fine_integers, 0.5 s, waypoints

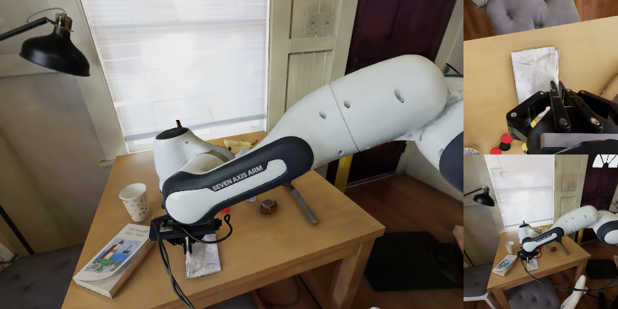R 785 138 35, 4 3 -100, 81 58 5, 9. Camera 469 435 536, 42 -78 -47, -89 -45 -6
78540,13807,3502,14272,27750,766,891

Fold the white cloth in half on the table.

78904,13814,3273,14213,27657,869,27
